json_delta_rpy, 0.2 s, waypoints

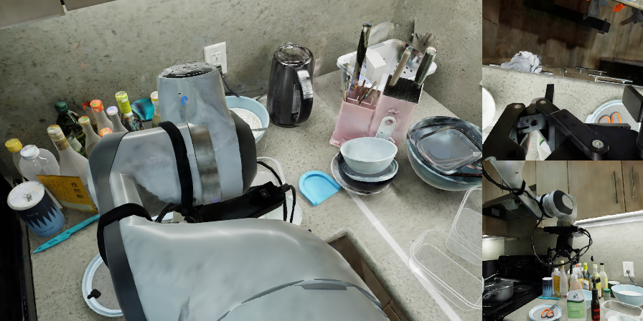R 373 -40 282, -20 4 -98, -24 97 8, 77. Camera 78 11 877, 61 -21 -76, -34 -94 -1

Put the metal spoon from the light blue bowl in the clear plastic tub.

{"arm": {"position": {"x": 42.9, "y": -31.2, "z": 5.2}, "rotation": {"roll": -2.4, "pitch": -1.5, "yaw": 3.3}, "grip": 0.82}}
